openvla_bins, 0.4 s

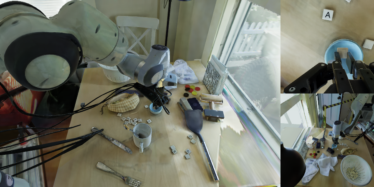R 84 67 865, 2 72 69, -65 -51 56, 17. Camera 694, -2 -73 -68

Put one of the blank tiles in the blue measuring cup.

128 131 132 128 128 128 0
